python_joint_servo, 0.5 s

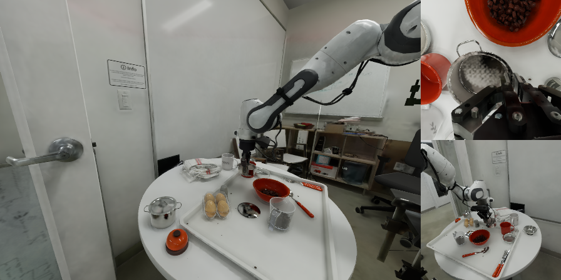R joints -3 54 1 -83 -2 136 -15, 711 -22 112, -1 0 -100, -26 97 0, 7. Camera 414 609 436, 62 -74 -24, -76 -65 2
arm.servo_j([-0.054, 0.937, 0.025, -1.443, -0.042, 2.377, -0.256])
arm.gripper.move(0.007)

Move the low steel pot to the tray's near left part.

arm.servo_j([0.069, 0.592, 0.059, -2.001, -0.077, 2.595, -0.188])
arm.gripper.move(0.000)
